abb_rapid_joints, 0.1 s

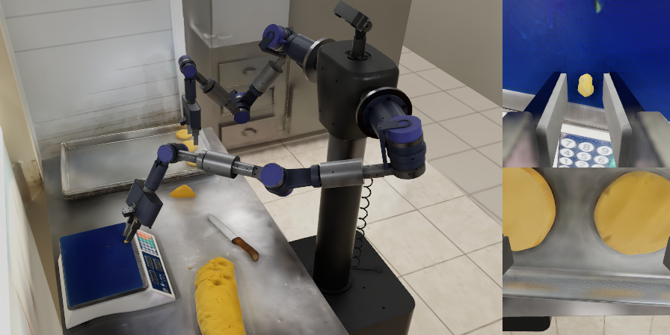R joints 118 -68 -68 -105 14 138 -5, 420 -479 113, 2 0 -100, 2 -100 0, 90. L joints 14 105 -39 -19 -19 71 -61, 789 93 138, 51 11 -85, 21 -98 0, 21. Camera 864 1473 1310, -28 -78 -56, -94 34 0
T_ROB_R: MoveAbsJ [118.1,-67.9,-67.6,-105.2,14.2,138.2,-4.7], vmax, fine, tool0;
T_ROB_R: g_MoveTo 89.8;
T_ROB_L: MoveAbsJ [14.0,104.6,-39.3,-18.7,-19.4,71.3,-61.1], vmax, fine, tool0;
T_ROB_L: g_MoveTo 21.3;

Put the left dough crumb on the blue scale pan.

T_ROB_R: g_MoveTo 89.5;
T_ROB_L: g_MoveTo 20.3;
